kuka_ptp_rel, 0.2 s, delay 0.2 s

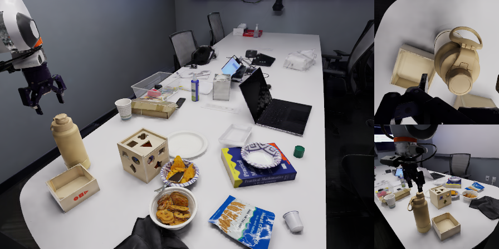R joints 0 18 39 -118 -16 130 134, 465 351 288, 0 0 -100, 100 4 0, 87. Camera 35 -393 641, 76 37 -53, 41 -91 -4

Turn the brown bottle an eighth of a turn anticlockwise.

PTP_REL {A1 0.34, A2 2.02, A3 -1.39, A4 -0.44, A5 -1.85, A6 2.07, A7 0.37}
